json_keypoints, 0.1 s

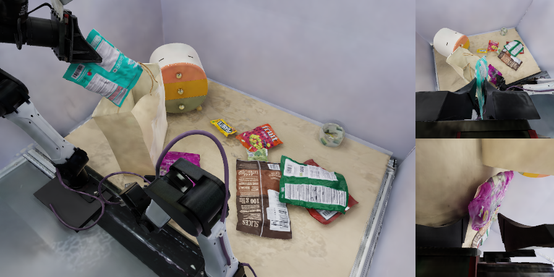R 165 13 40, 78 40 -49, 42 25 87, 72. L 152 207 469, 86 -32 -40, -31 -95 8, 15. Camera -184 -364 819, 56 39 -73, 58 -82 0
{"right": {"points": [72.1, -34.7, 99.0, 145.8, 1.5, 0.2, 184.6, 24.5, 80.4]}, "left": {"points": [48.8, 244.9, 517.2, 146.3, 189.9, 470.5, 157.3, 223.2, 467.6]}}

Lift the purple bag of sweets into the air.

{"right": {"points": [73.6, -29.5, 101.0, 145.8, 11.2, 2.8, 184.0, 33.9, 83.7]}, "left": {"points": [59.9, 227.2, 486.9, 162.7, 200.9, 430.0, 166.1, 220.6, 430.5]}}
